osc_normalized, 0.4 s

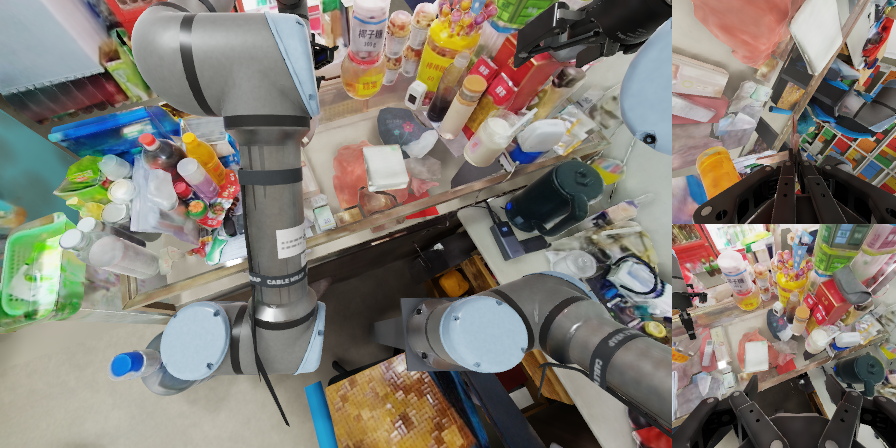R 373 -308 461, 47 -3 -88, -4 -100 1, 88. L 555 76 169, -81 -10 -58, -39 -65 65, 5. Camera 8 11 737, 37 -1 -93, -2 -100 1

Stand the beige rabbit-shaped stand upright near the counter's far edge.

[0.000, 0.000, 0.000, 0.000, 0.000, 0.000, -1.00, 0.042, 0.048, -0.116, -0.303, -0.110, -0.487, 1.00]
